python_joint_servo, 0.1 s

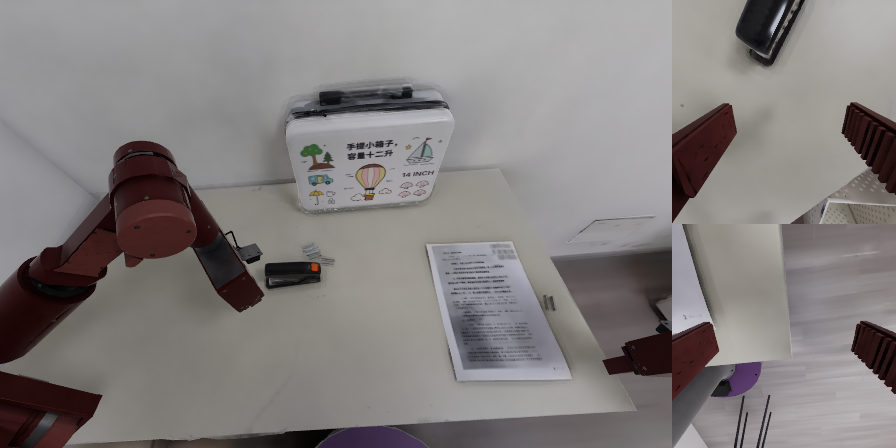R joints 141 -43 -116 -105 69 127 37, 384 -413 70, 0 -1 -100, -1 -100 1, 92. L joints 24 71 -36 -92 -64 116 -10, 500 272 119, 0 1 -100, -77 -64 -1, 71. Camera 312 69 588, 57 6 -82, 3 -100 -5
right.servo_j([2.459, -0.745, -2.019, -1.839, 1.199, 2.215, 0.644])
right.gripper.move(0.092)
left.servo_j([0.427, 1.246, -0.626, -1.598, -1.124, 2.029, -0.166])
left.gripper.move(0.071)

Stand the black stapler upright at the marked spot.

left.servo_j([0.348, 1.348, -0.546, -1.433, -1.131, 1.959, 0.105])
left.gripper.move(0.070)
